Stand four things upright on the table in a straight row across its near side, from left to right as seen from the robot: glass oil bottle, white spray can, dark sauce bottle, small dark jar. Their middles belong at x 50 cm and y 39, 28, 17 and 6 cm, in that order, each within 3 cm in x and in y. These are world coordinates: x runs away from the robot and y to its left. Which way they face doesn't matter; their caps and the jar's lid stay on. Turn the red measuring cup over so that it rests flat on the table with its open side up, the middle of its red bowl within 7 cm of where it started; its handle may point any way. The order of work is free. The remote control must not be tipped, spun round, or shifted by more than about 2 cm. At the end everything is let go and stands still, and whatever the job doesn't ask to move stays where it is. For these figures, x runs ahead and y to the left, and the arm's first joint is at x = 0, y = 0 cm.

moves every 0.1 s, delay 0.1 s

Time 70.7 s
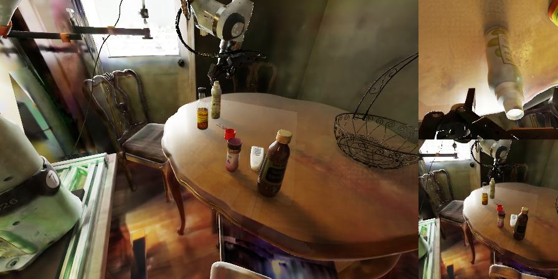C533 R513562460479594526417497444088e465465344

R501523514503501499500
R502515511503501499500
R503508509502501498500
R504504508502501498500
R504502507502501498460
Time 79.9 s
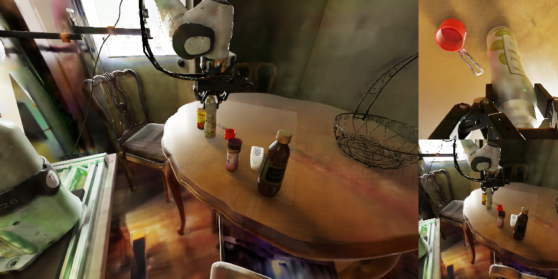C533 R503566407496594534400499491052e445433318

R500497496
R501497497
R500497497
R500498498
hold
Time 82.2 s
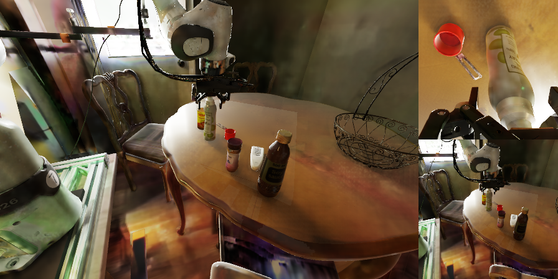C533 R502567405496594534400499490082e445433318

hold
R501488496
R501477492
R501462485
R500449478500501500500
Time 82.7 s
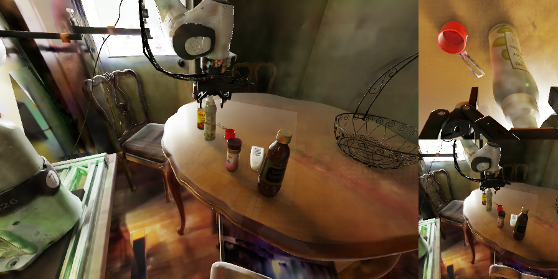C533 R504564405496594534400500491082e443432316

R503445469500504500506
R504445462500507500506
R507459454499510501505
R509472449498512501500
R508484452499513502500
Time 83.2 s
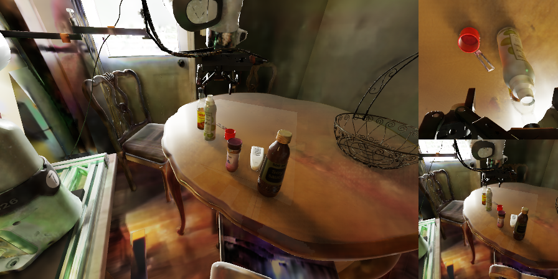C533 R512548393501595533400501499088e432427311

R510491453499515502500
R511494455499516502500
R512495454499517502500
R513494453499518502500
R514494452499518502500
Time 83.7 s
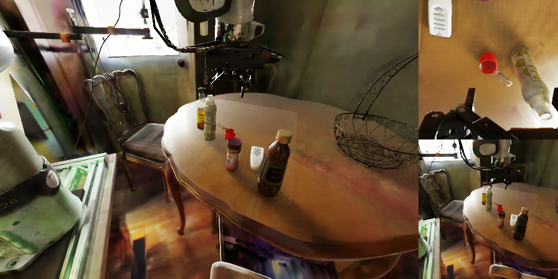C533 R520547377505595531402500518088e429425307

R515493453498518502500
R515493453498517502500
R515494453498517501500
R515494453498517502500
R515495452497517502500
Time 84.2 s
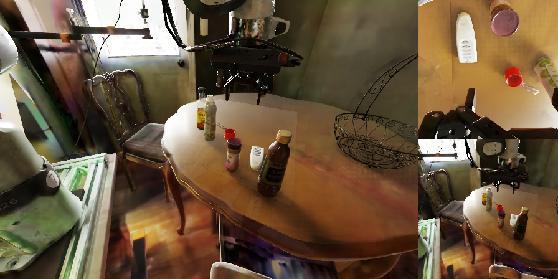C533 R530546361510596528408499538088e428425305

R515494453497517502500
R515494454498517502500
R516493455498517501500
R517493457498516501500
R517492461498515501500
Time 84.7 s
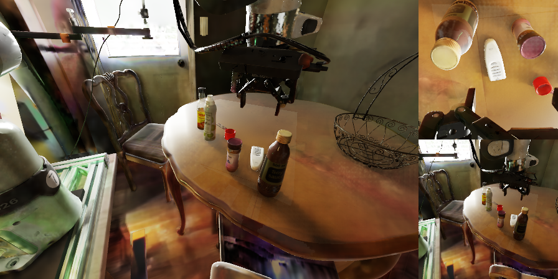C533 R537545345514596522416500555088e429425303

R512493471499512501500
R510495477500510502500
R508496481500509502500
R508497482500508502500
R507498484499507502500
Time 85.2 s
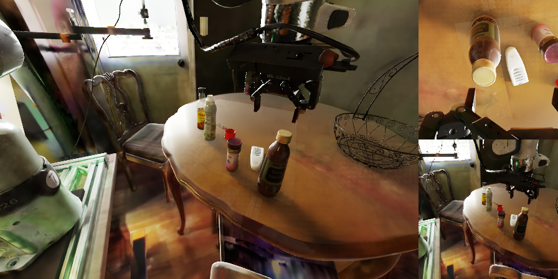C533 R543544335517597519424501565088e430425302

R506499487500506502500
R504499490500505502500
R503499492500504502500
R503499492500504502500
R503499491500504502500
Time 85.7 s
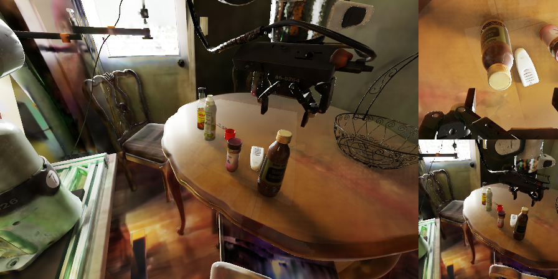C533 R545544331518597518428501569088e431425301

R503499491500504502500
R501499493500504502500
R500499496500503502500
R498499498
R498499499
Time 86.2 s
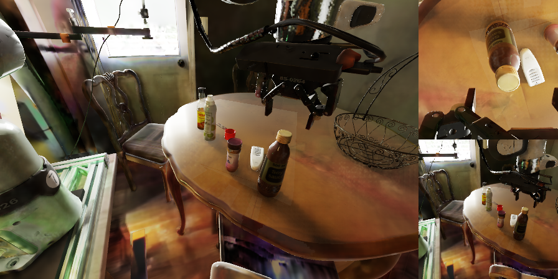C533 R546544329519597517429501571088e432425301

R497499499
R497499499
R498498499
R499498499
hold
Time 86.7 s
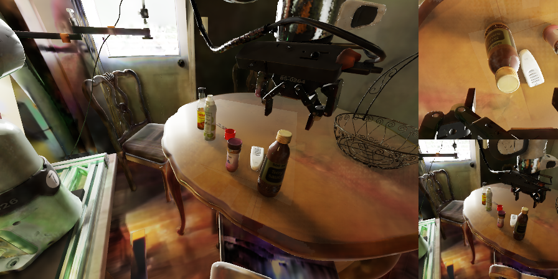C533 R546544329517597517430500572088e432425301

hold
R498500501
R498500502
R499500501
R499500501
hold
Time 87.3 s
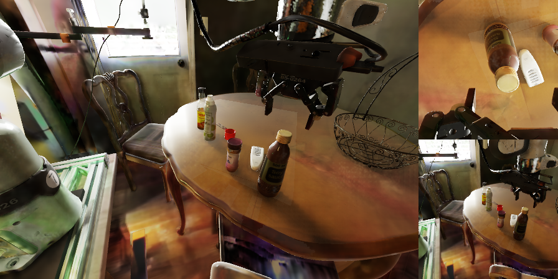C533 R546543329517597517430500572088e433426301

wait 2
R503512501
R507524503
R509533505500500500479
R512538506500500499479
R512533505500500498482
R512526505500500498493
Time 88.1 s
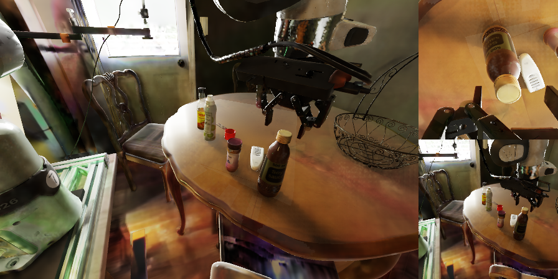C533 R546552330515597517430499571067e437427301

R511519504
R511514504
R511510503
R511508503
R510505502500501498460
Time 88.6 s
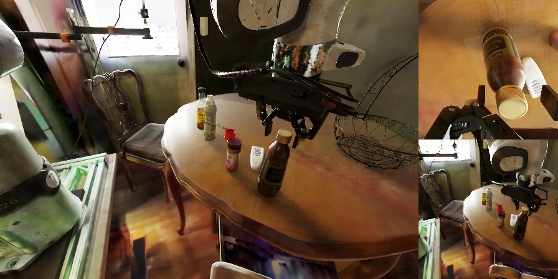C533 R547557331515597517430498571066e442428301

R509504502500501498460
R509503502500500497460
R508503501501500497460
R508503501501500497460
R506503501501500498466
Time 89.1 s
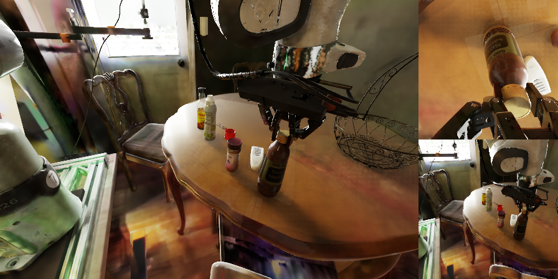C533 R548557331516597517430499571034e442429301

R505503501500500499467
R505503501500500499467
R504503501
R503503501
R503503500
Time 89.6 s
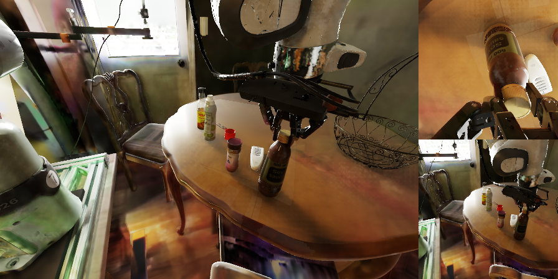C533 R549557331517597517430500571034e442428301

R502503500
R500495499
R497486499
R497473499
R497460499
R497453499
R495450498
R493458498
R492469497
R491477497
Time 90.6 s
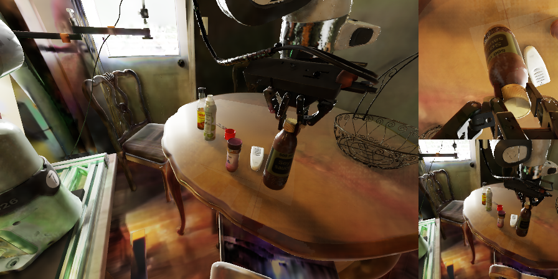C533 R550548332518597517430501571034e439427301

R491482497
R492483498
R492483498
R493484498
R495487498
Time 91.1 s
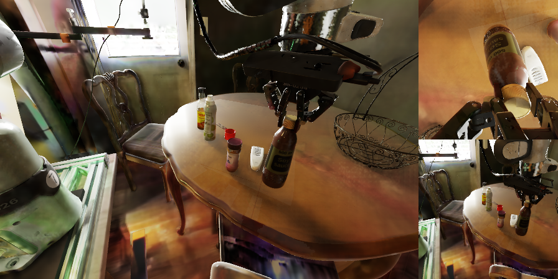C533 R549545331517597517430500571034e436426301

R497492499
R498498499
R498503499
R499506499
R499505499
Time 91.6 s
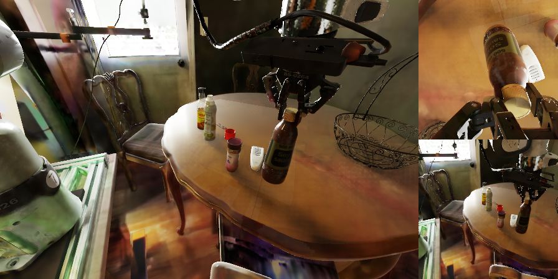C533 R548543331517597517430500571034e433426301

R501503500
R503502500
R504501501
R504501501
R503501514
R503501527
R503501541501501499490
R503500552
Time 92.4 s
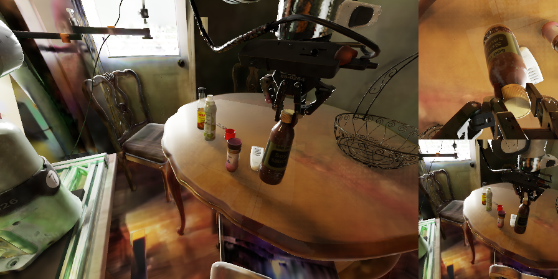C533 R546544336517597516430500572034e434426302

R504500552501502499490
R504500552
R504500551
R505500552501502500490
R499500552
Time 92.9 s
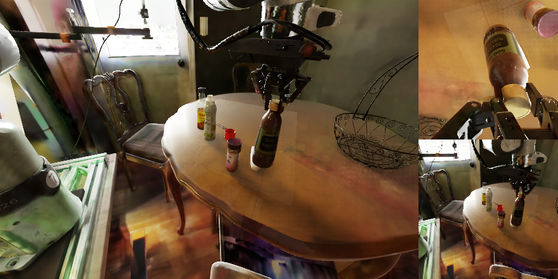C533 R545544354517597515431501573034e436427305

R493500552501503500490
R490500545
R481500539
R474499534
R471499529501502499490
